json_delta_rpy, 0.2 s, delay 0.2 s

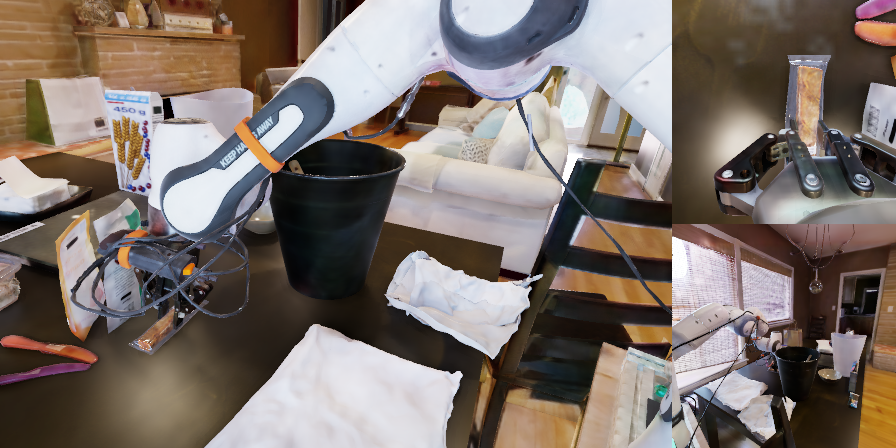R 723 185 18, 11 13 -99, 92 36 15, 26. Camera 156 492 471, 53 -74 -41, -80 -60 4

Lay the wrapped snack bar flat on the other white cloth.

{"arm": {"position": {"x": -52.0, "y": -4.4, "z": 12.0}, "rotation": {"roll": -0.1, "pitch": 0.3, "yaw": -0.3}, "grip": 0.00}}
